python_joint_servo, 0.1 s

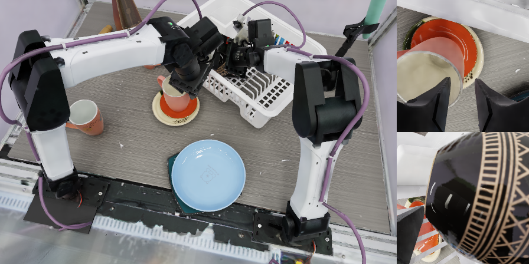R joints 21 124 86 -7 -32 22, 451 -22 58, 37 71 -60, 36 -70 -62, 89. L joints -44 110 93 -54 -13 -23, 312 35 111, 38 -6 -92, -31 -95 -6, 32. Camera -98 -68 715, 43 8 -90, 19 -98 1
right.servo_j([0.363, 2.163, 1.498, -0.125, -0.560, 0.379])
right.gripper.move(0.089)
left.servo_j([-0.768, 1.920, 1.630, -0.943, -0.227, -0.406])
left.gripper.move(0.032)

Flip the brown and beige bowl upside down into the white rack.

right.servo_j([0.360, 2.163, 1.505, -0.152, -0.560, 0.375])
left.servo_j([-0.766, 1.926, 1.636, -0.946, -0.226, -0.410])
